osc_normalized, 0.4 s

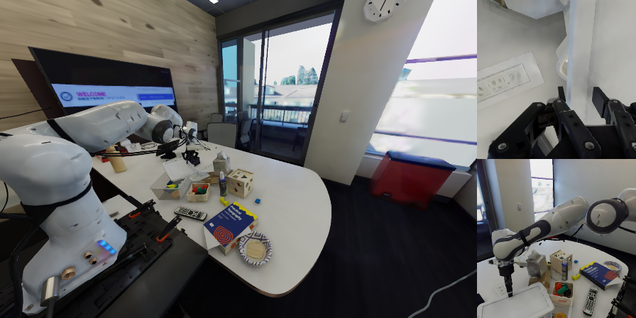R 670 343 132, -17 11 -98, -90 38 20, 41. Camera -1 -538 660, 78 45 -44, 50 -87 -1

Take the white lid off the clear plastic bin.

[-0.022, -0.001, -0.017, 0.010, 0.025, -0.011, 0.08]
